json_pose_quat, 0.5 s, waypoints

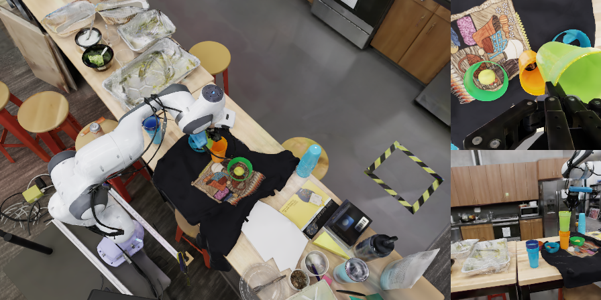R 490 -95 333, 5 13 -99, 29 95 14, 3. Camera 19 -553 1449, 36 29 -89, 64 -77 1
{"arm": {"position": [0.490, -0.095, 0.333], "rotation": [0.017, 0.147, 0.987, 0.069], "gripper": 0.003}}

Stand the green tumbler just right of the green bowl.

{"arm": {"position": [0.535, -0.312, 0.323], "rotation": [0.008, 0.146, 0.987, 0.060], "gripper": 0.000}}
